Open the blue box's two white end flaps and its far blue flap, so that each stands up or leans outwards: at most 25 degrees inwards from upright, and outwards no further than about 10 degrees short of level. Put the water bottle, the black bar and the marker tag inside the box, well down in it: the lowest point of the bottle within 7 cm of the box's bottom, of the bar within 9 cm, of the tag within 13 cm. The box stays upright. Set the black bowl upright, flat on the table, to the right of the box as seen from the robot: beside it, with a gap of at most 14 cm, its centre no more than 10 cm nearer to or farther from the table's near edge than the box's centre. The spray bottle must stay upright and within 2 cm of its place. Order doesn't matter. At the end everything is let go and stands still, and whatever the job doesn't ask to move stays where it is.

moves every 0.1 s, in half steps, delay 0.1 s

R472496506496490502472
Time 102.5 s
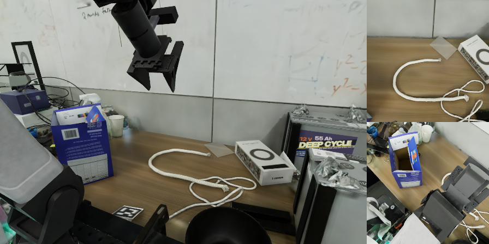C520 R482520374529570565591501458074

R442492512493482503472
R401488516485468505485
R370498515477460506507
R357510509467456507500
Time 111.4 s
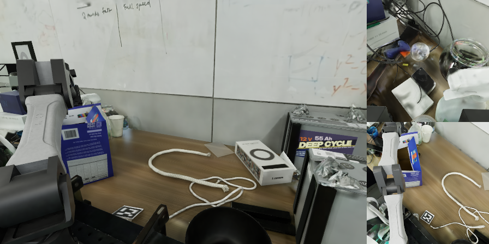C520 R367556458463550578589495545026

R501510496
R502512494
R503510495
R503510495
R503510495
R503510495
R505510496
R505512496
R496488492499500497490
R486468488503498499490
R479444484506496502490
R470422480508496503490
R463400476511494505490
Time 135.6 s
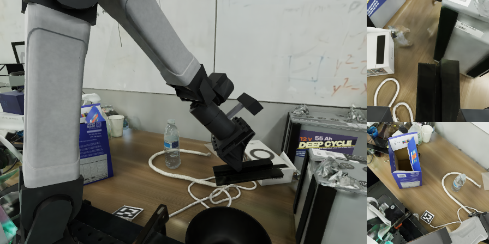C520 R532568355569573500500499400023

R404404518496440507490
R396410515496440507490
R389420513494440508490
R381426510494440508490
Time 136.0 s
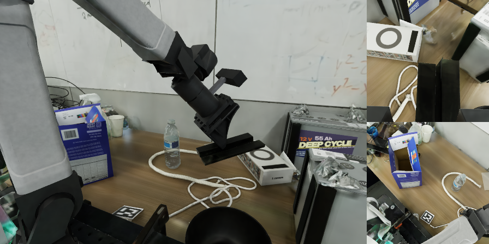C520 R518552360565574521531500405023

R375432508493440507490
R373434507493440507490
R367438508493440507490
R366438510494442506490
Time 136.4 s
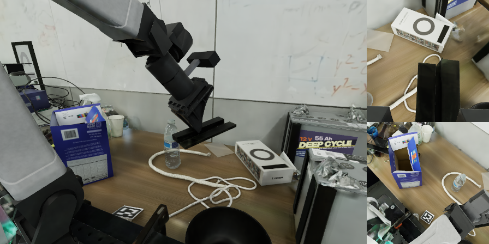C520 R503544363555576534554499416023

R364436513497444505490
R364430518501444503490
R365428516502446501490
R365432516502446501490
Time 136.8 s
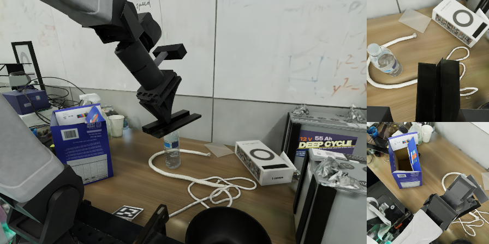C520 R479538367539580546579498438023

R365434512502448501490
R368436511501450503490
R369434509502450504490
R371436511502452504490
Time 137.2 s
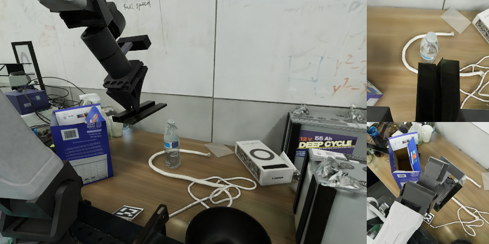C520 R458531372523581554593498464023

R370444512499452502490
R368452511496452502490
R369452509496452502490
R372448509498454503490
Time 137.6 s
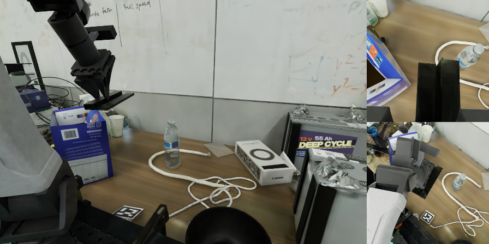C520 R436525376507582557600498491023

R375446508498452503490
R375446508496450502490
R384450505497452501490
R394454502497454501490
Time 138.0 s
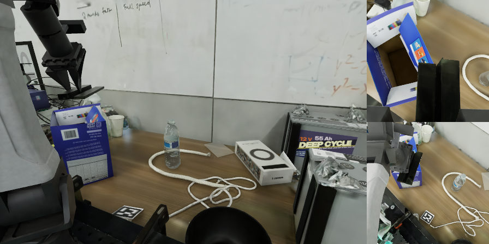C520 R417520381494583556599499513023

R436464491497470501490
R472472484500482500490
R499478480500492500490
R502478482500494500490
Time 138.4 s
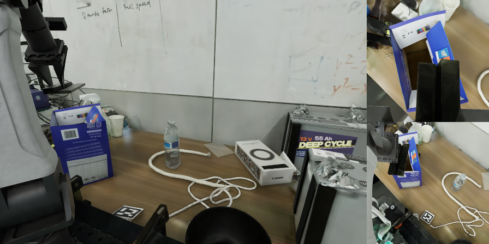C520 R406518382487584552596499527023

R501476484502494501490
R499474487503494502490
R498476489505496503490
R498478492505496503490
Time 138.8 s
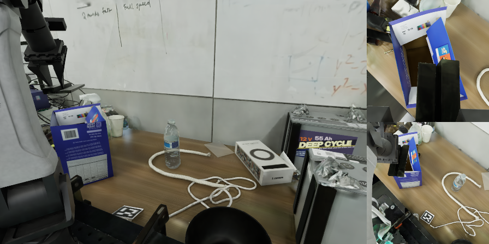C520 R407518381486585551596498528023

R497480493
R499480494
R499484497
R501492498
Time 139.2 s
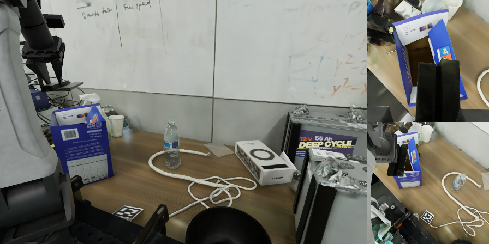C520 R406515380485584552596499529023

hold
R499504502
R499506502
R499504502
R499504502
R499504502
R499504502
R499504502
R499504502
R499504502
R499504502
R499504502
R499504502
R488518521503496502490
R480534542506490506490
R468550563509484511490
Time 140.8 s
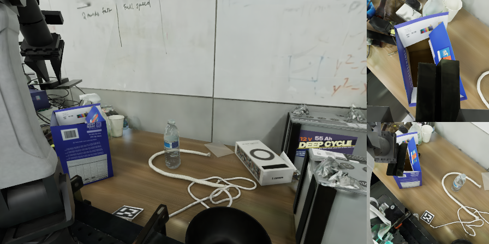C520 R406515381483583553595500530023

R461564577511480512490
R462562580513480513490
R464554587516482515490
R464548591518482517490
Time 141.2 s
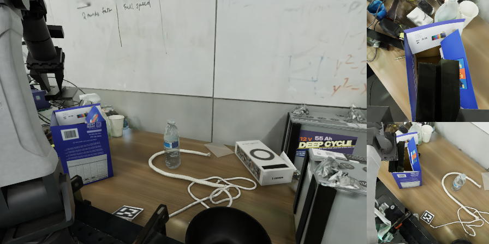C520 R399524389473580553591504541023

R465544589518482517490
R464550587517482518490
R465554585517480518490
R469552580515482517490
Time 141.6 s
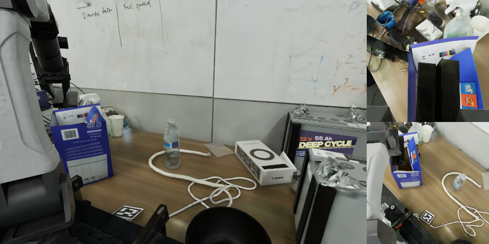C520 R394530399464575555588507548023

R472564568516484520490
R478576555515488524490
R486562539511492519490
R491566528513496520490
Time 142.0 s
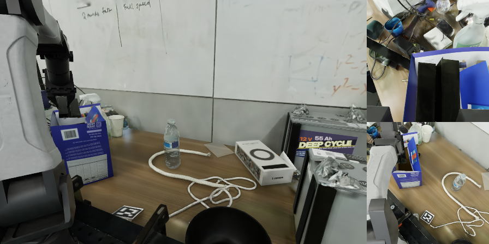C520 R390543406453570554582514555023

R493564522515500524490
R497572512515502524490
R499568512515504524490
R498556521516506523490
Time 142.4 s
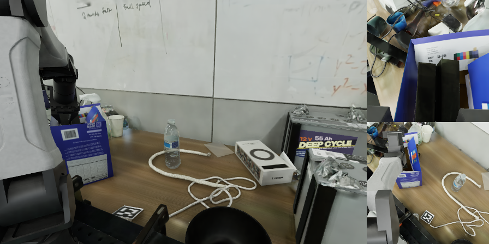C520 R389554404448566554581518557023

R498554525517506521490
R502536523513506516490
R502520518509504511490
R508510510501502506490
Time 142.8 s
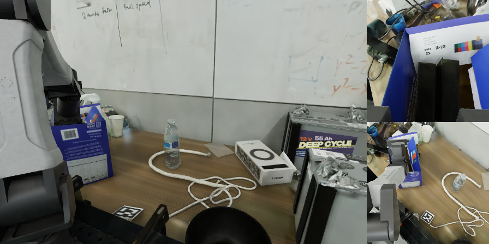C520 R388563405444559558580520557023

R513512502492500502490
R520526487479498496490
R527534477468496491490
R529540474461496484490
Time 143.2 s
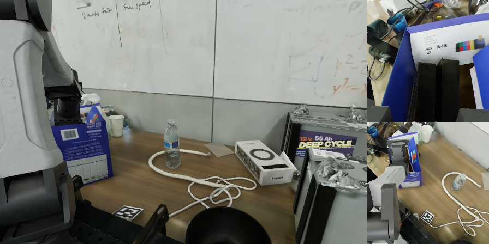C520 R388563404444561556579521557023

R533546469457494481490
R532548466458492480490
R534550463460492481490
R532542466467496485490
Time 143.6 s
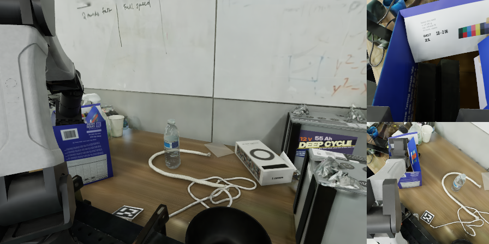C520 R390567401447574542579524556023

R529516474477498492490
R527492482484500495490
R523486494491500499490
R519486500
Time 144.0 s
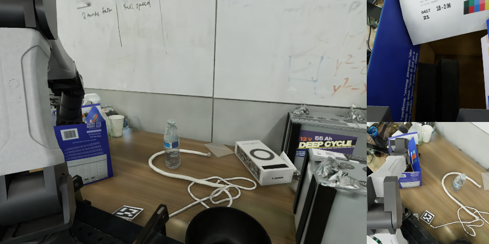C520 R391568398450580534579526555023

R518490502
R515490503
R514488504
R513488506
